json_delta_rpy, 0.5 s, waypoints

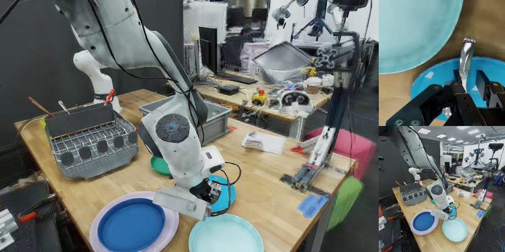R 558 -104 28, 34 19 -92, -46 89 1, 27. Camera 238 -531 540, 50 75 -43, 81 -58 -5

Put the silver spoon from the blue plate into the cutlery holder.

{"arm": {"position": {"x": 2.7, "y": -3.8, "z": -7.3}, "rotation": {"roll": -0.4, "pitch": 0.0, "yaw": -0.3}, "grip": 0.31}}
